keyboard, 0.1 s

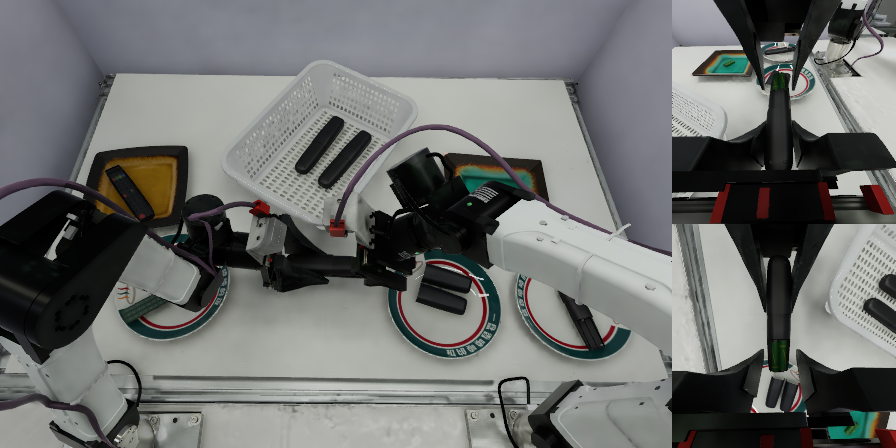R 56 596 245, -64 77 5, 7 -1 100, 50. L -18 617 250, 100 6 -8, -8 -1 -100, 35. Camera 707, 1 88 47, 100 -1 0

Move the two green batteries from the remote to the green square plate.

R> a1 r12 w2 i1 j3 L> x35
